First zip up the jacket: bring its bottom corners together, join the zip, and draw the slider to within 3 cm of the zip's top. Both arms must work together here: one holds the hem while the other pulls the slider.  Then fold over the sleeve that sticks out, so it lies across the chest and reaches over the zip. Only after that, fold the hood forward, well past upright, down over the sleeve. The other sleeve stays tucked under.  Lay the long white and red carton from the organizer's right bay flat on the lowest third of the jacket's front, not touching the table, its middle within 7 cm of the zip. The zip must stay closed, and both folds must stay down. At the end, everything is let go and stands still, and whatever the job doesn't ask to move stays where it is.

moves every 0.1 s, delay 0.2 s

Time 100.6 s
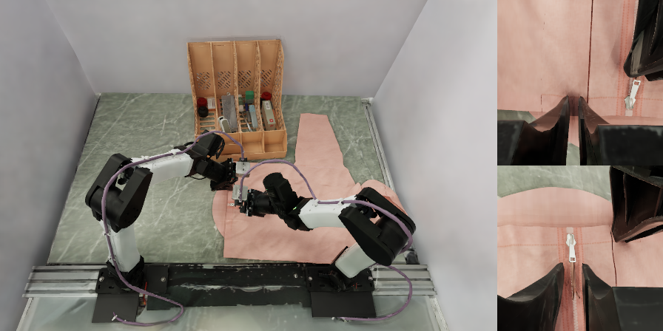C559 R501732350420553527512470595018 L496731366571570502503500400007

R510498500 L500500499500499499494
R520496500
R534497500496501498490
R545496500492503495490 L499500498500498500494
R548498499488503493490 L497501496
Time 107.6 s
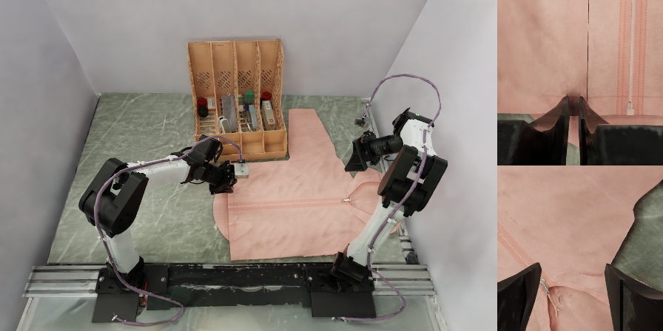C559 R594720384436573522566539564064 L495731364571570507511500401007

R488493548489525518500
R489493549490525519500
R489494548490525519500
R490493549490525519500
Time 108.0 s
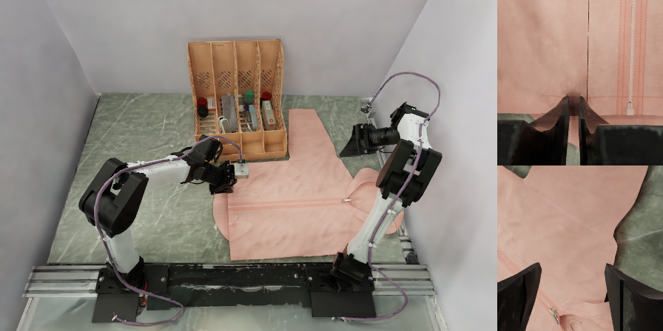C559 R592721396432567528572556542064 L495731364571570507511500401007

R491492551490525519500
R491492552491524518500
R491491553491524518500
R491491553491524518500
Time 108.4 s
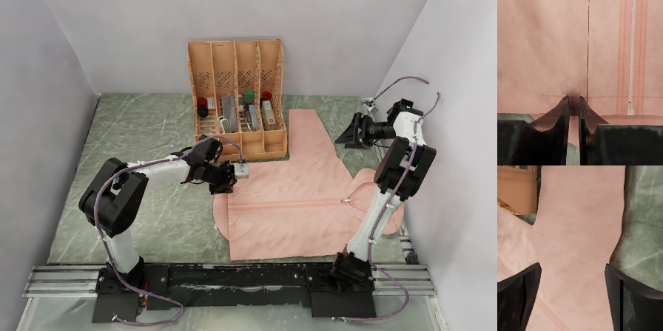C559 R591722406430562536570568520064 L495731364571570507511500401007

R492490554492524518500
R493490554492524518500
R494490554493524518500
R494490555493524517500
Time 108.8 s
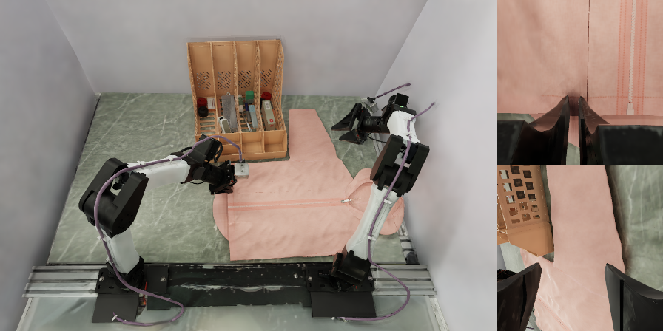C559 R589723420431557545560580492064 L495731364571570507511500401007

R495490554493524517500
R496497556495521514500
R498503555496518511500
R499505546498514507500
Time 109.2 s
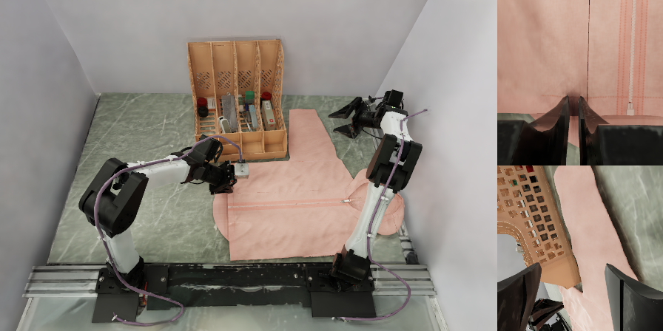C559 R587723431433552553545585473064 L495731364571570507511500401007

R499510536500510504500
R499510528502506501500
R501507527504504499500
R501506525505503498500
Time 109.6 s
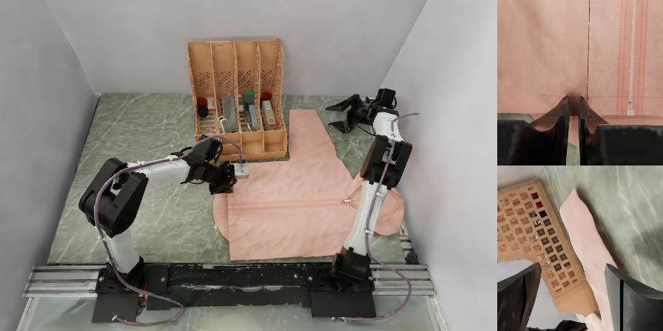C559 R586728443436550558531586460064 L495731364571570507511500401007

R499505520505502498500
R498503516504502498500
R498500514504501498500
R498499513504501498500
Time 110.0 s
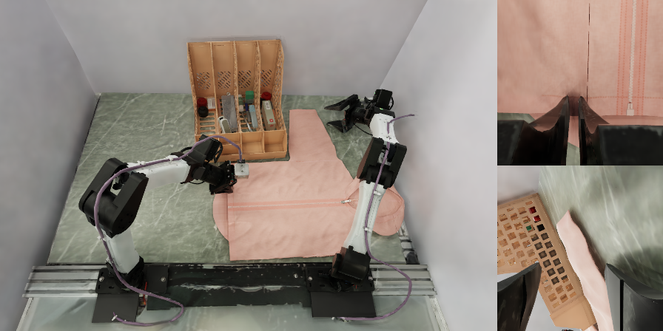C559 R586733448437549560530587460064 L495731364571570507511500401007

R498500512504501498500
R498503509503501499500
R497506509503501499500
R497506509503501499500
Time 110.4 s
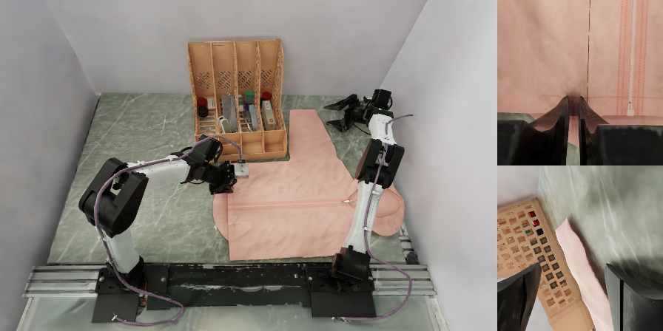C559 R586733449437549560530587461064 L495731364571570507511500401007

R497506508503501498500
R497506508503501498500
R498506508503501498500
R498506508503501498500
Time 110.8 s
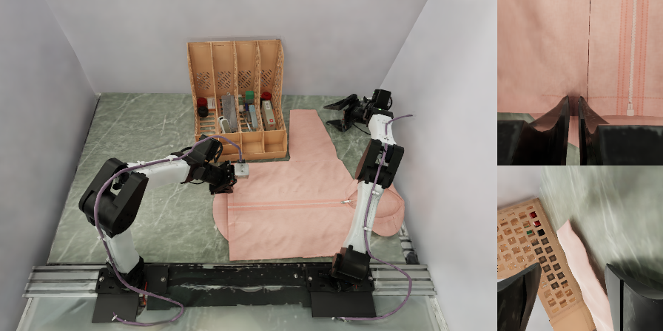C559 R586733450437548561529587461064 L495731364571570507511500401007

R497506507503501498500
R498506507502501498500
R498506505
R499506502
R500506500
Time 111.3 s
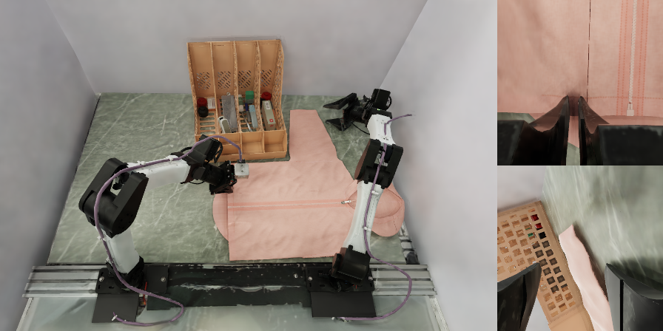C559 R586733451437547562530588463064 L495731364571570507511500401007

R500506499
R500506499
R500505498
R500505498
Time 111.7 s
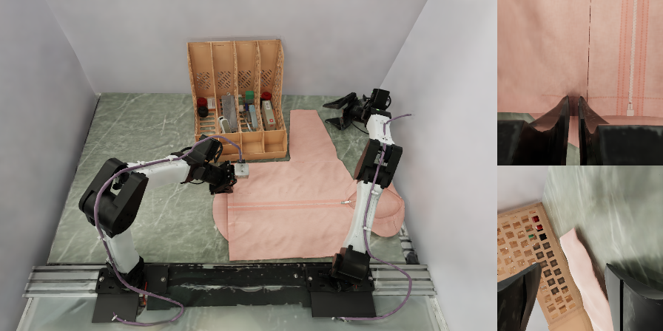C559 R586733452438547563530588464064 L495731364571570507511500401007

R500505498
R500505498
R500505498
R500505498
R500505498
R500505498
R500505498
R500505498
R491505498
R484505499499499500500
R476505499
R470505497497498499500
R466506496495498499500
R465506495495498499500
R472506493494499500500
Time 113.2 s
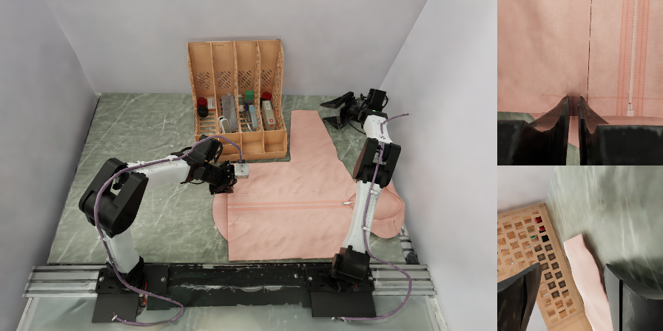C559 R582733454437544564530590467063 L495731364571570507511499401007

R480506491494499500500
R484506490493499501500
R484506490493498501500
R484506490493498501500
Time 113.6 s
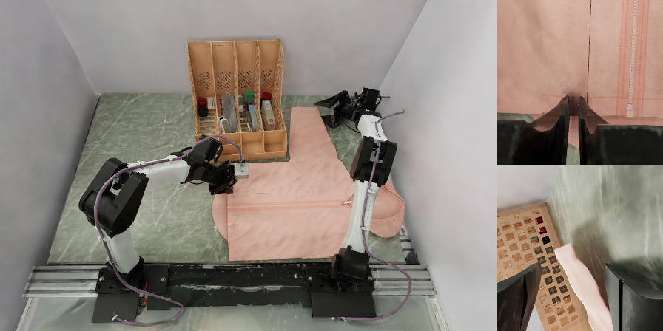C559 R578733455438544565531590468063 L495731364571570507511499401007

R484505486494495503460
R483504482495493506460
R483501483496492507466
R482492482498490510493 L501499502
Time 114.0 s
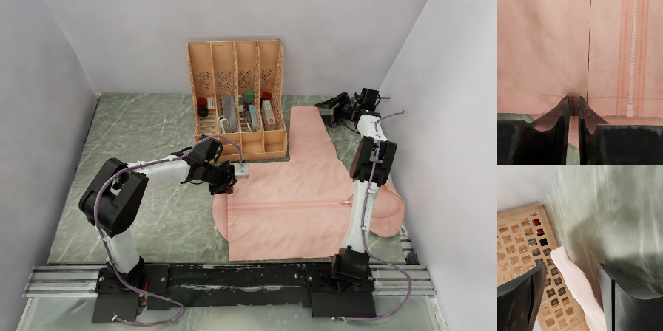C559 R578735454439546565532589466039 L495731364571570507511499401007

R482485481500488512495 L501498503
R484482482501488511500 L501499503
R485481480502487513500 L501499503
R485481479503486514500 L501499503
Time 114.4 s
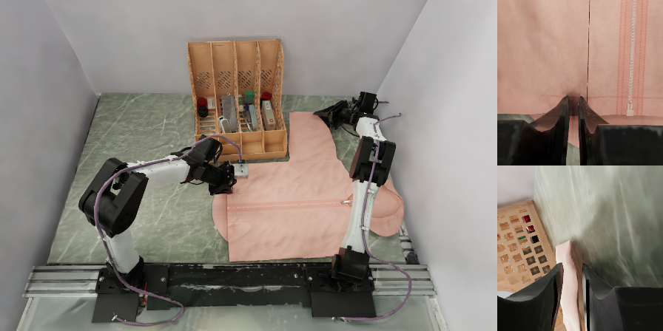C559 R577738452437546562530589465019 L495732364571570506511498401007

R485482478502486514500 L501499503
R487484482502488511500 L501499502
R492481488503491508500
R495481490503493507500 L498502497
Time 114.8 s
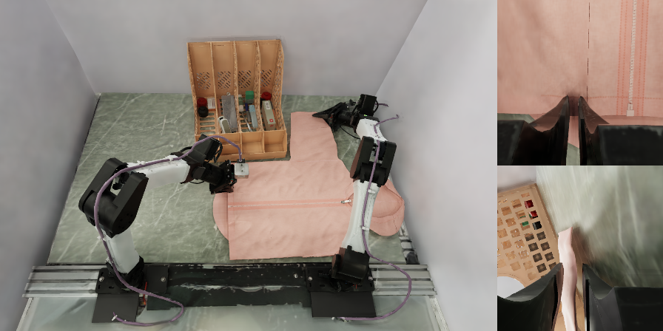C559 R574738449430541558526591467019 L495731365572569508510501401007

R495481491502494506500 L498501497
R495481491502494506500 L498501497
R496481492502494506500 L498501498
R496482492502495505500 L499501498
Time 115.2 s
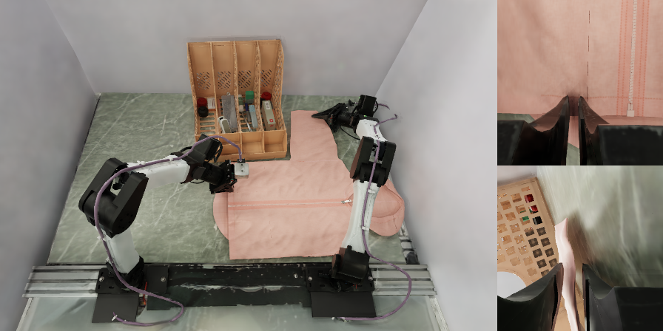C559 R574738448428540557525591468019 L495731365572569508510501401007

R497484494502496504500
R499486496502497503500
R499487498502498502500
R500488499
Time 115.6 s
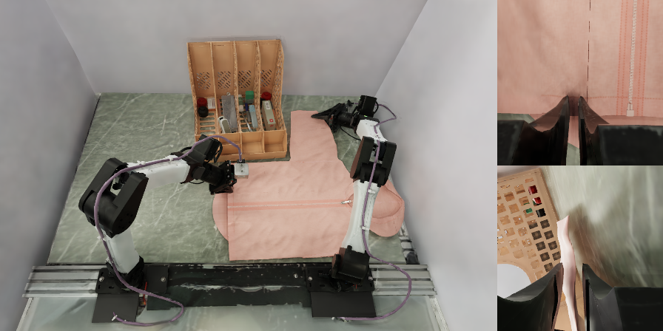C559 R573736447424537554523592469019 L495731364572569507510499401007

R500490501
R501491501
R501491502
R501492502
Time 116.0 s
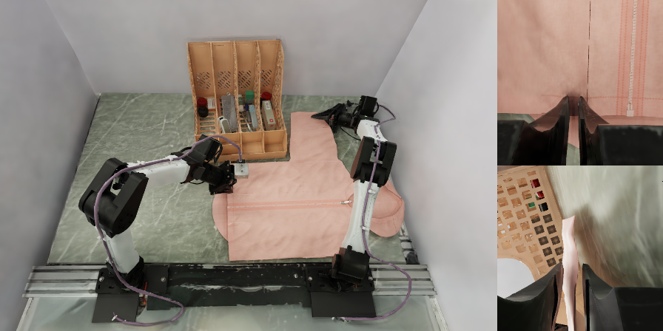C559 R572735446423535553521593469019 L495731364571570507511499401007

R501493503
R501496503
R501498503
R502500503
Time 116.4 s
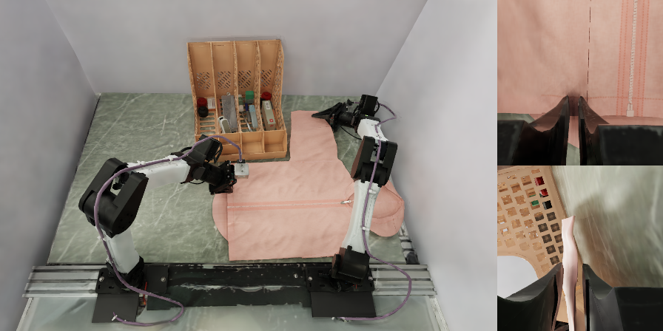C559 R572734446422534553521593470019 L495731364571570507511499401007

R501500503
R501500503
R501500503
R501500503
R501500502
R501500502
R501499502501501499495
R501499502501501499495
R501499502501500499495
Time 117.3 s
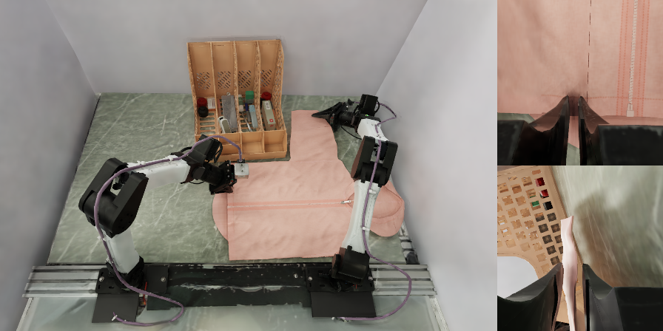C559 R572734446423535553521593470019 L495731364571570508511500401007

R500499500500500500494
R500499500500500500494
R500499500500500500495
R499499499500499500495
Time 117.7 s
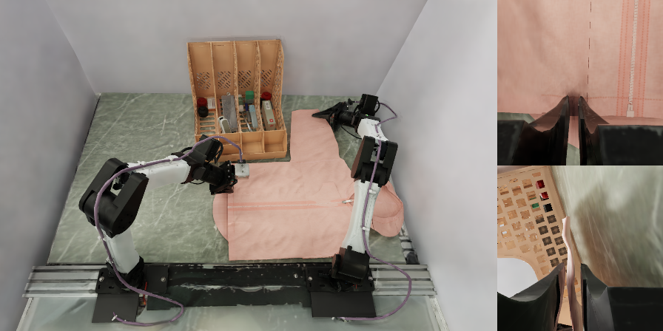C559 R573734446423535554522593471016 L495731364571570507510500401007

R499499499500499500495
R499499499500499500495
R499481490504494504507
R499462481508488507500
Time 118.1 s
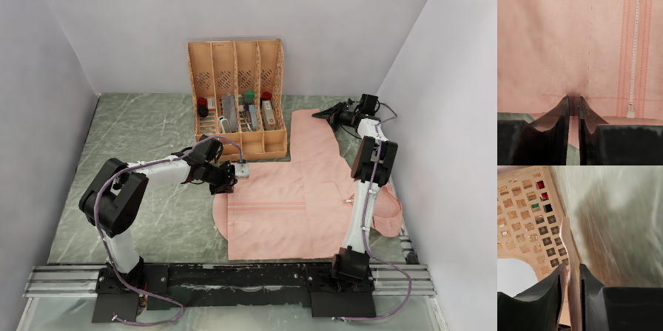C559 R573734446424535554522593470013 L495731364571570507510500401007

R499449471513483505500
R498442463517478501500
R500449460520479497500
R501459460521481493500
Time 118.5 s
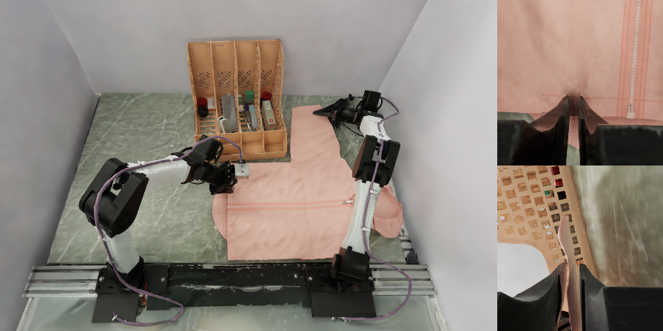C559 R572725443419531550523595479013 L495731364571570507510500401007

R503469460521484491500
R504474461521485490500
R505478463522486490500
R506481463522486489500
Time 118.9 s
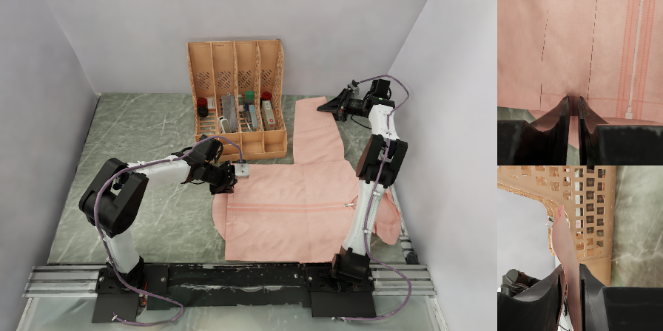C559 R571710435414528542533594505013 L496731364572569507510500401007

R506485463522487488500 L498501500
R508490463521488487500 L497503499
R510495463520489487500 L496505497498499503495
R512498463518490486500 L495507496497499504495
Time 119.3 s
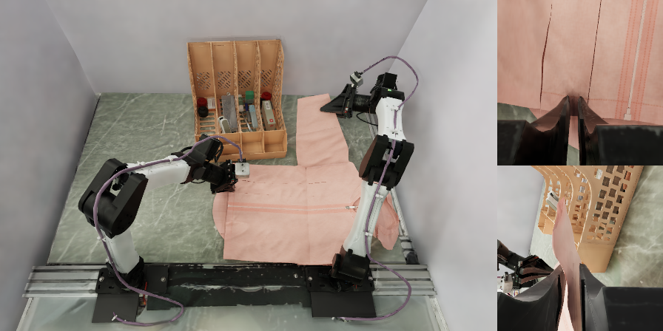C559 R570699426411527537540585534013 L497730365573568508510501400006

R515503463518491484500 L494507495496499504495
R517506464518492482500 L494507496497499504495
R520510464518492480500 L493508495496499504495
R523514465518492477500 L492509495496499504495
